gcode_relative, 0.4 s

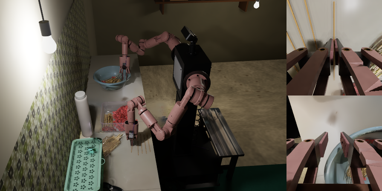R 406 -349 158, 6 24 -97, 98 -21 0, 26. L 389 286 15, 0 -1 -100, 99 -14 0, 3. Camera 444 1559 1282, -8 -82 -56, -99 10 0

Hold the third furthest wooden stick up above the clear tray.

T1 G91 G1 X-27.5 Y58.3 Z-5.3 A-1.1 B0.6 C-0.3 S27.1
T2 G91 G1 X-11.3 Y-9.7 Z28.7 A-0.2 B0.5 C-0.7 S0.3
